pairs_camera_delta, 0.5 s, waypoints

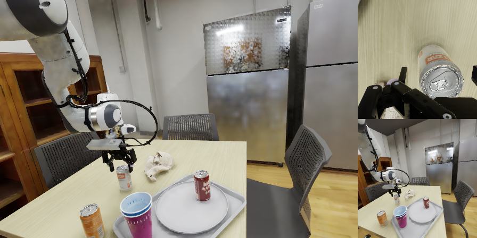R -251 233 810, 10 97 23, -97 5 23, 86. Camera 490, -11 -96 -25

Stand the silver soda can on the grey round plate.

position x=+1 y=+2 z=+12 rotation rx=+1.0 ry=+0.0 rz=-0.4 grip=-55
